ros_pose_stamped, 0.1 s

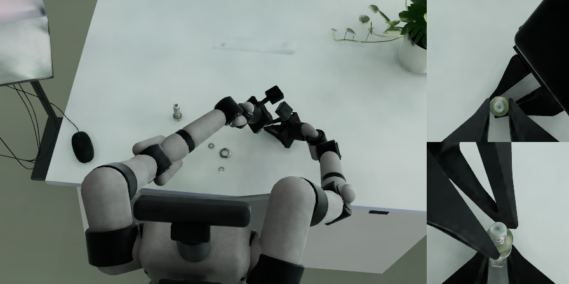R 554 -175 12, 39 79 -46, 90 -44 0, 17. L 552 -171 59, 33 -57 -75, -86 -51 1, 19. Camera -279 -49 1297, 51 3 -86, 6 -100 0
right_pose: {position: {x: 0.5544, y: -0.1753, z: 0.0115}, orientation: {x: -0.727, y: -0.451, z: -0.439, w: 0.274}}
right_gripper: {position: 0.0172}
left_pose: {position: {x: 0.5519, y: -0.1709, z: 0.0587}, orientation: {x: 0.813, y: -0.462, z: 0.306, w: 0.177}}
left_gripper: {position: 0.0185}

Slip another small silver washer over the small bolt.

right_gripper: {position: 0.0000}
left_pose: {position: {x: 0.5522, y: -0.1751, z: 0.0595}, orientation: {x: 0.823, y: -0.471, z: 0.274, w: 0.160}}
left_gripper: {position: 0.0144}
